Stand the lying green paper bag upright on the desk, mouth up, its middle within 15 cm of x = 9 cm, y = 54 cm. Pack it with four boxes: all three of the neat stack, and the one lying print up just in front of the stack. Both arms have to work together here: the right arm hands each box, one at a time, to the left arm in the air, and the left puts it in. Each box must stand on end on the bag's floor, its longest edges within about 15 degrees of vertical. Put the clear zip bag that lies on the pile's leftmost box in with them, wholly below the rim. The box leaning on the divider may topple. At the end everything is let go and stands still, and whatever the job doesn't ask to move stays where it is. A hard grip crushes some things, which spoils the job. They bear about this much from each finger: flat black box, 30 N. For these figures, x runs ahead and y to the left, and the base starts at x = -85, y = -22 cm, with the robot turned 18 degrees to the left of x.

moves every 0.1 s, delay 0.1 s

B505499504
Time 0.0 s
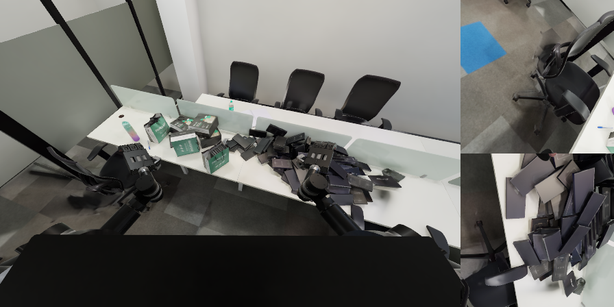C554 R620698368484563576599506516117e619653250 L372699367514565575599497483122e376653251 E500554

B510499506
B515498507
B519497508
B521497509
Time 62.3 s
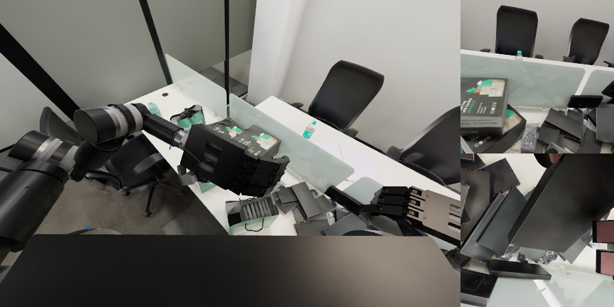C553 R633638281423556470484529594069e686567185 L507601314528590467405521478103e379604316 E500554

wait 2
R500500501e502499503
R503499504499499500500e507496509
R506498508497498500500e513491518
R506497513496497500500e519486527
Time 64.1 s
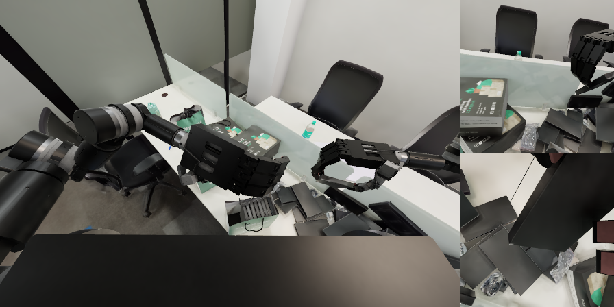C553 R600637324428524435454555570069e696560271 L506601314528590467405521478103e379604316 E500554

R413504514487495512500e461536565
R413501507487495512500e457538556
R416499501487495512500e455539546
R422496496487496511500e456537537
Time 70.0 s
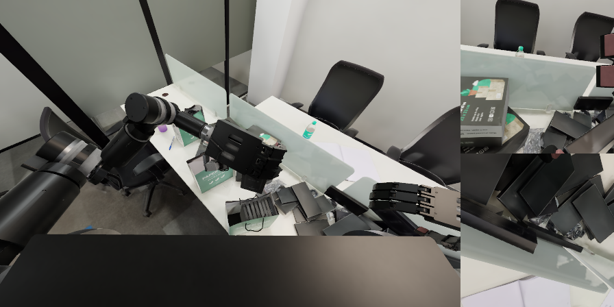C553 R665651288434568468476521595102e701550222 L518612329526590464404519478073e393607315 E500554

R510497438511506497500e477499437
R501497446510506498500e475500445
R495497455508506499500e476501455
R493498466506505499500e479502465
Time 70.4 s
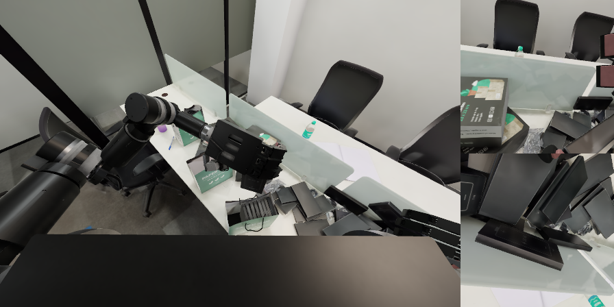C553 R669650264435575485484506599102e692549197 L518612329526590464404519478073e393607315 E500554

R493499476505503500500e484503476
R496499487503501500500e491503487
R499500496e496501495
hold
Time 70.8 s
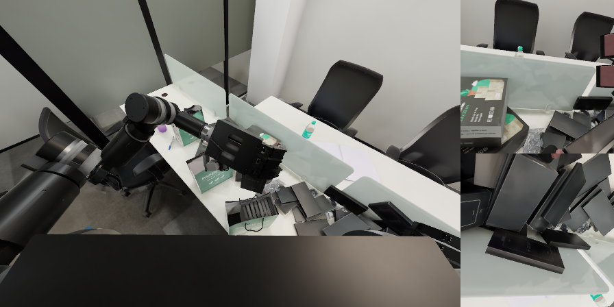C553 R667649255435576491488501599102e687550187 L518612329526590464404519478073e393607315 E500554

hold
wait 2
L498501505500498500500e498502499
L492505517500493500500e493508495
L483510532501487500500e487516490
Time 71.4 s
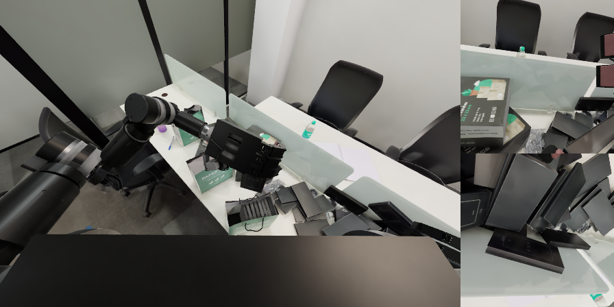C553 R667649255435576491487501599102e686550187 L517613331527590465405519475073e392608314 E500554

L473515545501482500500e481523485
L463517554501477500500e477527481
L453518559502474500500e474529477
L444518558502474499500e472529474
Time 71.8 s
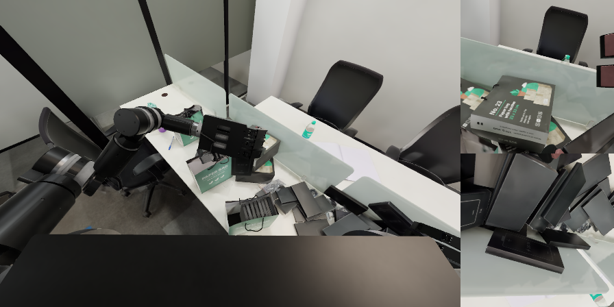C553 R667649255435576491487501599102e686550187 L504619351536590476416520449073e384618308 E500554

L438516554502474499500e472527473
L437513547503475500500e475523473
L443510536503479500500e479519476
L454507525502485500500e483514481
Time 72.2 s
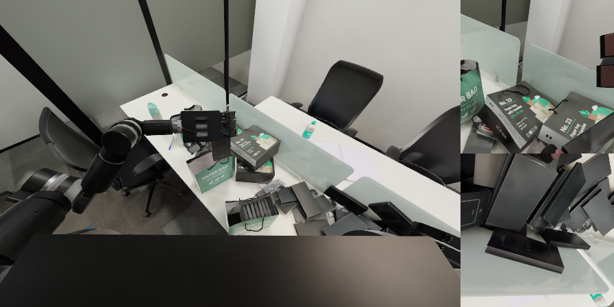C553 R667649255435576491487501599102e686550187 L478624372542590495441523422073e374628297 E500554

L472504514502491500500e490508488
L489501505501497500500e496504495
L498501500
hold
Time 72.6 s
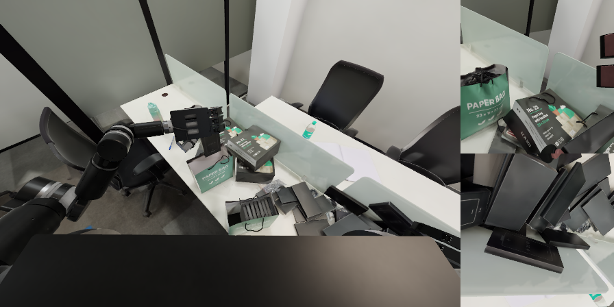C553 R667649255435576491487501599102e686550187 L468626377542591501450525417073e370631292 E500554

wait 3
L500503501e501502498
L501514503e502505495
L502527505e503508491
L502539506499501500500e505511488
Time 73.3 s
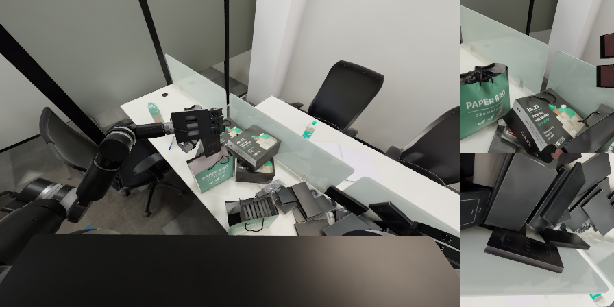C553 R667649255435576491487501599102e686550187 L468630378542591502450525417073e371633291 E500554

L501549506e507513485
L501555505e507515482
L500558502e507514481
L499559499e507514481
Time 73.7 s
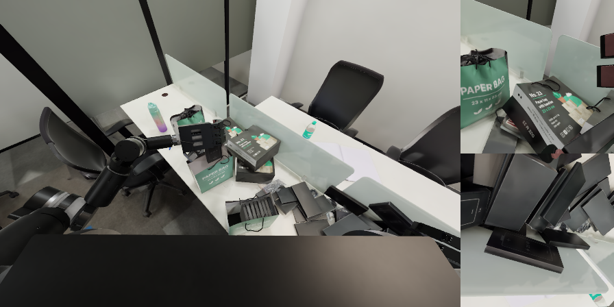C553 R667649255435576491487501599102e686550187 L468651381542591502449525418073e374638284 E500554

L498555497499498499500e506513481
L497548496e505511483
L497538495499498500500e504508488
L498522496e502504493
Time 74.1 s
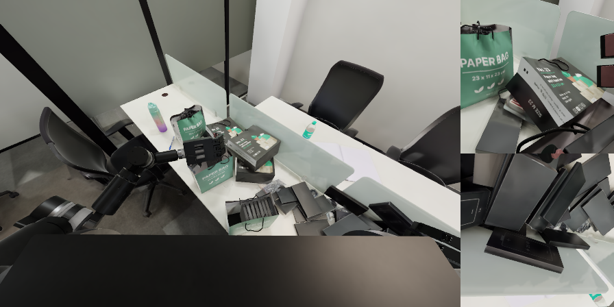C553 R667649255435576491487501599102e686550187 L467672381543590503451525417073e376643277 E500554

L499509498e501502497
hold
hold
hold
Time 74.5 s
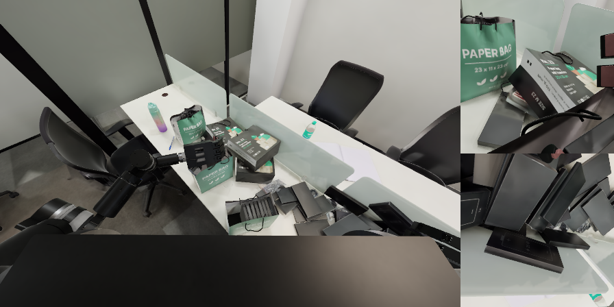C553 R667649255435576491487501599102e686550187 L466676380543590502452525416073e377644276 E500554

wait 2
L500502500
L500503500
L500502500
L500502500
L500503500
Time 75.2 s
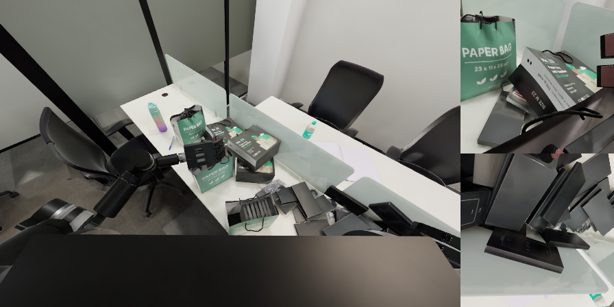C553 R667649255435576491487501599102e686550187 L466677380543590502452525416073e377644276 E500554

L500503500
L500502500
L500502500
L500502501
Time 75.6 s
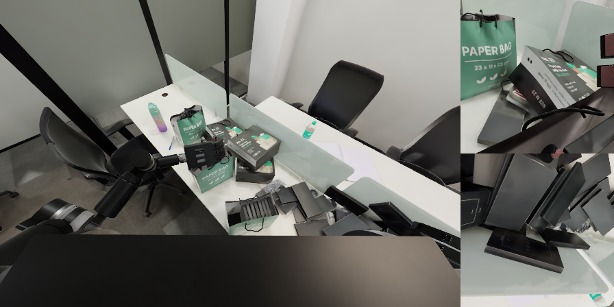C553 R667649255435576491487501599102e686550187 L466678380543590502452525416073e377644276 E500554

L500503501
L500502500
L500502500
L500503500
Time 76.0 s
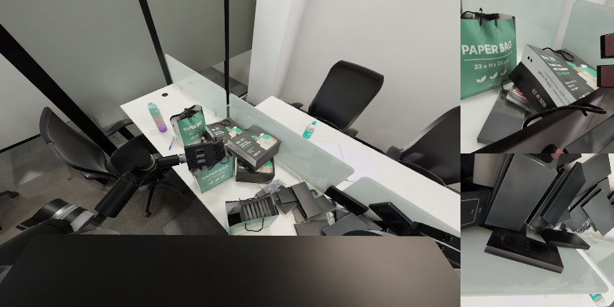C553 R667649255435576491487501599102e686550187 L466679380542590502452525416073e377644276 E500554

L500503500
L500502500
hold
hold
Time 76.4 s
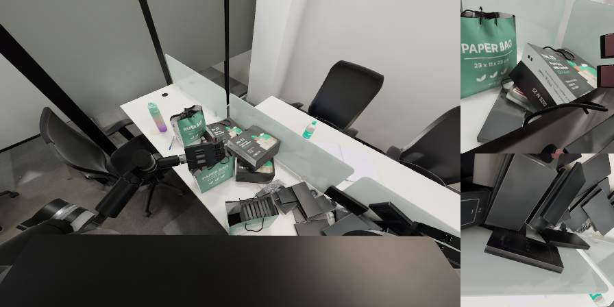C553 R667649255435576491487501599102e686550187 L466680380543590502452525416073e378644276 E500554

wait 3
L500500500500500500521
L500500500500500500521
L500490500500500500506
L500480500
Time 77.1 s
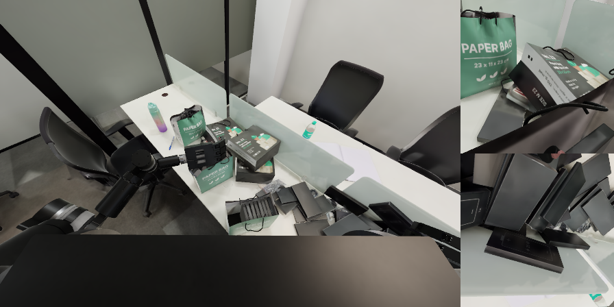C553 R667649255435576491487501599102e686550187 L467679380543590502452525416093e377644276 E500554

L499464501
L499452501
L499469502
L499491502
